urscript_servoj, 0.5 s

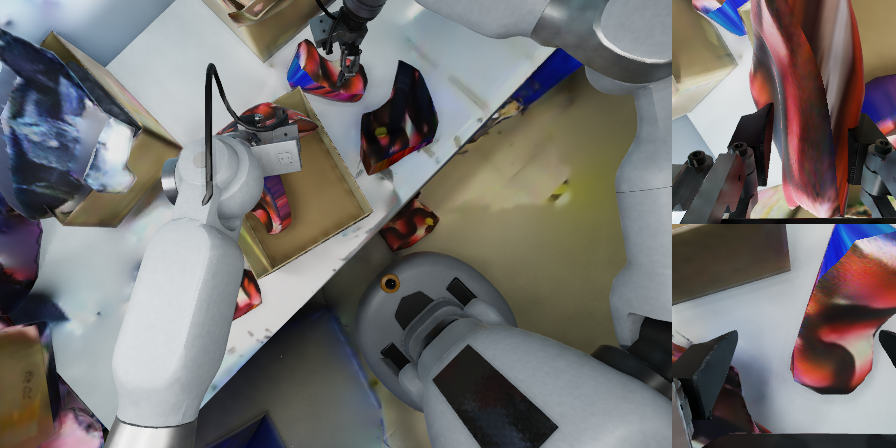R joints -146 -57 93 44 52 -28 -65, 676 -262 198, 13 31 -94, 87 -49 -4, 91. L joints 129 73 -92 -79 -31 12 45, 631 -37 303, 37 -30 -88, -71 52 -48, 36. Camera 372 -6 926, 5 -1 -100, -69 -72 -3
servoj([-2.5422, -0.9930, 1.6269, 0.7733, 0.8993, -0.4907, -1.1305]) # right
rq_move(20) # right
servoj([2.2493, 1.2724, -1.6071, -1.3793, -0.5347, 0.2012, 0.7912]) # left
rq_move(162) # left

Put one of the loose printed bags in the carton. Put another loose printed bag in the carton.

servoj([-2.5798, -0.9539, 1.6358, 0.7629, 1.0311, -0.5619, -1.0013]) # right
rq_move(18) # right
servoj([2.2848, 1.3138, -1.6353, -1.3335, -0.5146, 0.2112, 0.7894]) # left
rq_move(255) # left
